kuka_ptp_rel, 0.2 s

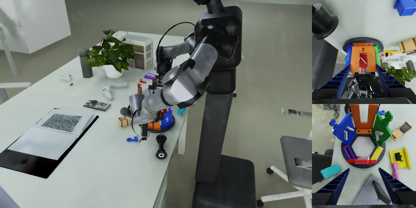R joints -40 -34 51 -109 -56 72 -121, 275 18 83, -4 50 -86, 100 9 1, 92. L joints -21 77 -52 -94 136 47 18, 262 211 96, 3 -72 -70, 100 5 -1, 79. Camera -52 1177 834, 25 -80 -54, -96 -29 0

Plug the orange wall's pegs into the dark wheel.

R: GRIP(92.8)
L: PTP_REL {A1 -0.37, A2 -0.30, A3 -0.58, A4 -1.16, A5 -0.85, A6 -1.26, A7 -1.17}
L: GRIP(64.7)
